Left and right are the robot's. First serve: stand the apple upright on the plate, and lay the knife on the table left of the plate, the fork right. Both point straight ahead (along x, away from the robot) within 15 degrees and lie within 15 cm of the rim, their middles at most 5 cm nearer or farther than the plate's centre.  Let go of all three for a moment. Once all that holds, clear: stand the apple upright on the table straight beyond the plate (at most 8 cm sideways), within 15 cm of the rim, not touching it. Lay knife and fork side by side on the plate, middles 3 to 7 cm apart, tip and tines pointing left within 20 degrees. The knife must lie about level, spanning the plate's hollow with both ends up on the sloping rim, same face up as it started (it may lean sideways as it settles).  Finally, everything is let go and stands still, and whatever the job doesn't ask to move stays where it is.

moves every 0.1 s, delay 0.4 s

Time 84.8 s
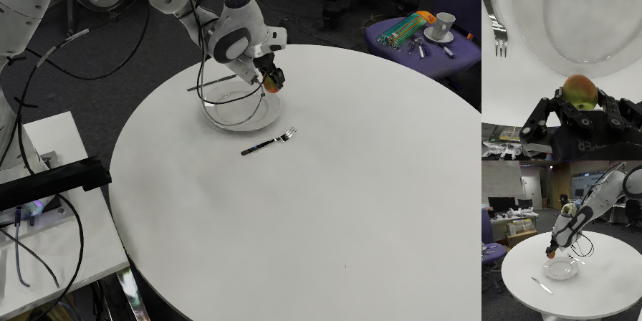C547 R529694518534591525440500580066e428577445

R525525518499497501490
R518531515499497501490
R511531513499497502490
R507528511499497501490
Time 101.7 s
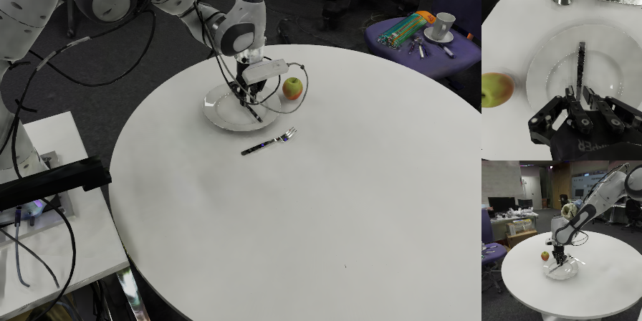C547 R506706504500600500412500452028e431576439

hold
hold
hold
R499488499500502500500
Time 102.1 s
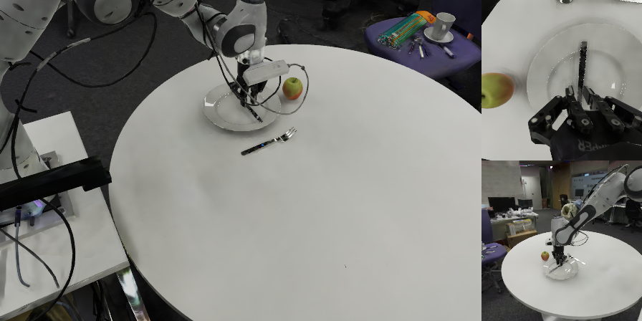C547 R506707504500600500412500452027e431577439

R499477499500504500500
R500470496500512500500
R499466492499520501500
R498469485499526502505
R498473479499529502505
R500480473499531502508
R499486470499532502500
R498490468499532502508
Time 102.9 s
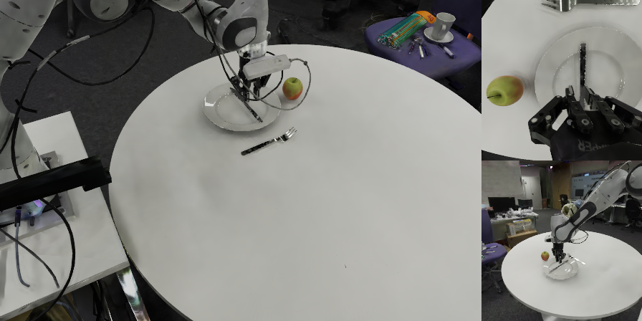C547 R509700504501600501407502463028e430574438

R497492468500531502500
R497493469500531502507
R498493470500531502500
R499493471500532502507
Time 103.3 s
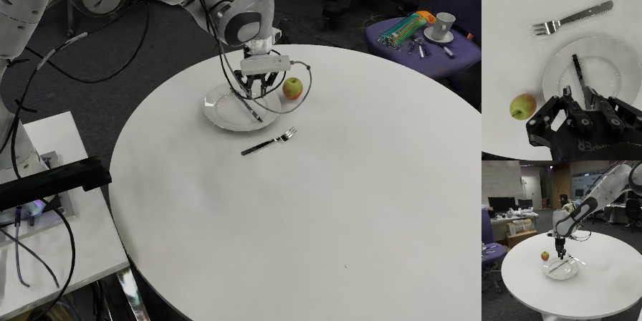C547 R512696498502600500400502490037e429572437

R500493471500532501500
R500493471500532501507
R499494472500532501500
R499494472501532501507
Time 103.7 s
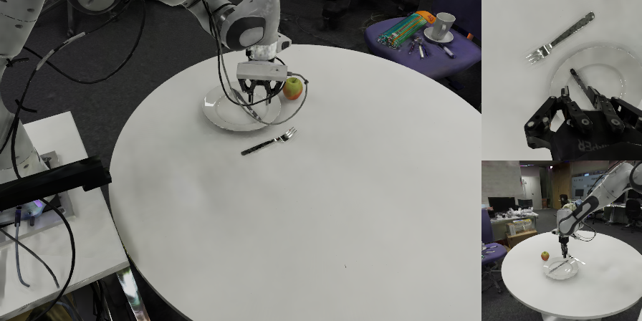C547 R515696491501600500402501518044e428570435

R499494473501531501500
R500493473501531501500
R500493474501532500500
R500493475501530500500
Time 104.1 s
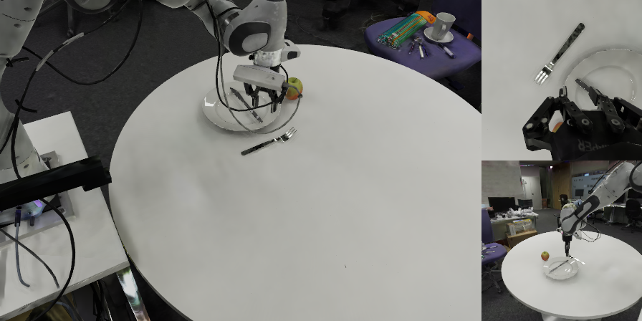C547 R518696483500600499411501545052e429570434

R499493478500527500500
R498494482501524500500
R495494488501517500500
R494494491501515500500
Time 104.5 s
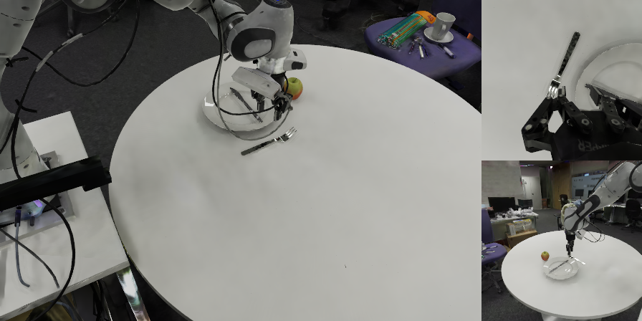C547 R521696476500600500427500568055e429570433

R494494491501514500500
R494494491501515500500
R495494490500515500500
R495494489500515500500
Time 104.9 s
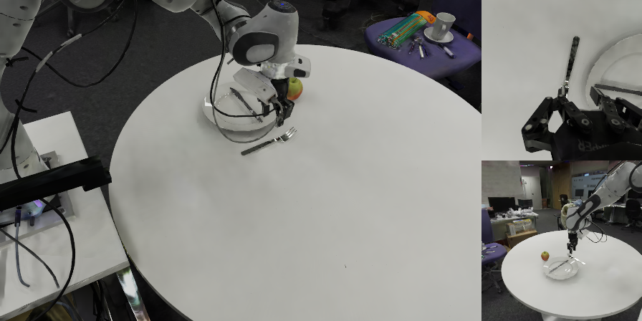C547 R523696471500600500439500579055e429569432

R494493491500512500500
R493493494501509500500
R492493497501507500500
R492493498501506500500
